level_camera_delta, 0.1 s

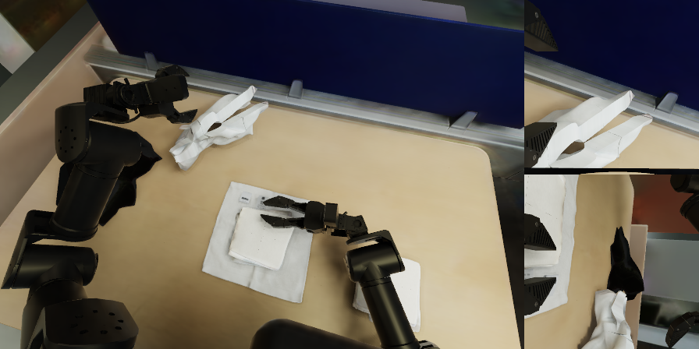R 13 714 239, -94 25 24, 22 -9 97, 34. L -201 512 509, 29 62 73, 15 72 -67, 86. Camera 767, 0 89 45, 100 0 0

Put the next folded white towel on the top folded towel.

R499485502500500500528 L500500500500500500501
